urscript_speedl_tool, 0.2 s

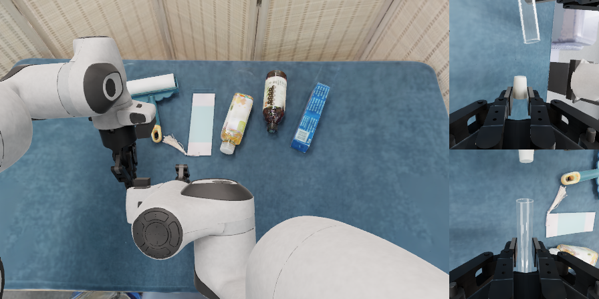R -94 720 207, -1 90 44, 1 -44 90, 19. L -225 725 224, 9 76 -64, 3 -64 -76, 18. Camera 858, 0 92 39, 100 0 0

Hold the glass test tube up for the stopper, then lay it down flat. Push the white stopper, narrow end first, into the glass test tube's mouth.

speedl(in_tool([-0.002, 0.000, -0.002, 0.00, 0.00, -0.01]), a=5) # right
rq_move(255) # right
speedl(in_tool([0.031, -0.001, 0.003, -0.02, 0.00, 0.01]), a=5) # left
rq_move(255) # left
